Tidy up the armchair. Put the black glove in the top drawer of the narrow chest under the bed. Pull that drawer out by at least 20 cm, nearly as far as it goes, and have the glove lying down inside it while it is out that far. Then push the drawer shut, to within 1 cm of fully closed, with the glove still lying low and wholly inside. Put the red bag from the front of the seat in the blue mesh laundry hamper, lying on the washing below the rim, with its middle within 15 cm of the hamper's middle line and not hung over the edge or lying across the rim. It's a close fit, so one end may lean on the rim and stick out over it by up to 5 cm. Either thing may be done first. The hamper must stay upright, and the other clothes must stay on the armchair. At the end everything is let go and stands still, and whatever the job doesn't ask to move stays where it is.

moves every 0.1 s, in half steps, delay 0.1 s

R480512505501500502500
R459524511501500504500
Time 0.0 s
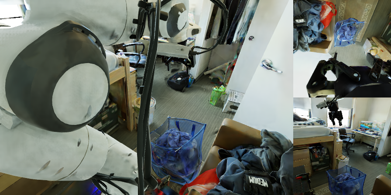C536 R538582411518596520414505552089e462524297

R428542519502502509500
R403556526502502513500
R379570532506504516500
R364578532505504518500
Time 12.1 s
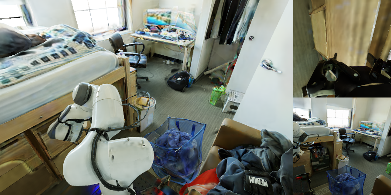C536 R349717453442569544443428540089e445601390

R648560397473502471500
R643558399475500472500
R639556405475500472500
R634554409476502474500
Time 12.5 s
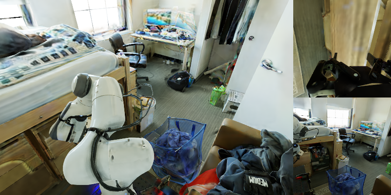C536 R362717443449577539437436544089e448589389

R627552413476502474500
R618552421477502477500e510458493
R610552427479500477500
R602552435479500479500
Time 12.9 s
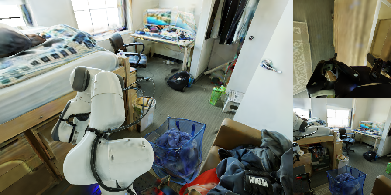C536 R373716434456583534433444548089e449580388

R594554441481500480500
R583554449482500482500
R576554453484502483500
R567554461487502486500
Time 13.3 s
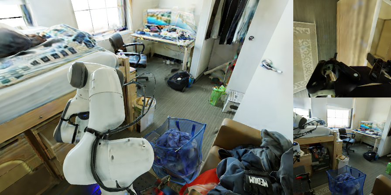C536 R381716429460586530430450550089e450573386

R559556467487502486500
R549554474489500488500
R541552480490500491500
R530538488490500491500
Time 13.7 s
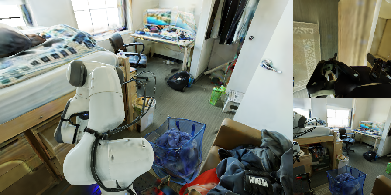C536 R384715426462588529429452551089e450571385

R525524493490500491500
R517498499492500491500
R507474504494500492500
R498442499495498495500
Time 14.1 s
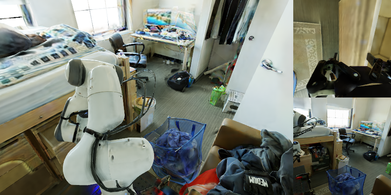C536 R387715427464589528429455554089e450568383

R476408489496494499500
R467400476496490499500
R468402468498490501500
R469432464498490501500
